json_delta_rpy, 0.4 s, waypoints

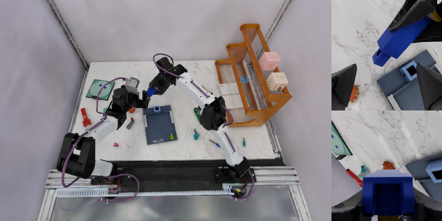R 441 101 132, 36 41 -83, -49 -68 -55, 38. L 386 162 146, 84 -41 -36, -40 -91 12, 86. Camera -167 28 953, 50 0 -87, -1 -100 -1

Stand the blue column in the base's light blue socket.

{"right": {"position": {"x": 0.1, "y": 0.1, "z": 0.0}, "grip": 0.00}, "left": {"position": {"x": 5.0, "y": 8.1, "z": -1.0}, "rotation": {"roll": -10.8, "pitch": 20.6, "yaw": 7.2}, "grip": 1.00}}
